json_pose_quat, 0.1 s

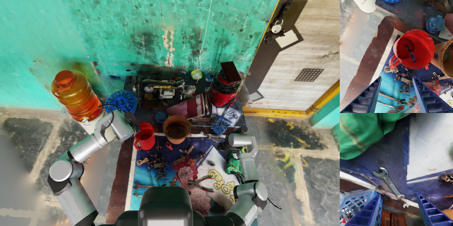R 506 -362 63, 23 12 -96, -56 83 -3, 64. L 484 172 293, 31 3 -95, 39 -91 10, 59. Camera 33 -45 1310, 50 1 -87, -1 -100 -1
{"right": {"position": [0.506, -0.362, 0.063], "rotation": [0.131, -0.291, 0.947, 0.025], "gripper": 0.064}, "left": {"position": [0.484, 0.172, 0.293], "rotation": [0.019, 0.966, 0.207, 0.155], "gripper": 0.059}}

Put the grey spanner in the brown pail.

{"right": {"position": [0.512, -0.365, 0.054], "rotation": [0.131, -0.277, 0.951, 0.032], "gripper": 0.065}, "left": {"gripper": 0.060}}
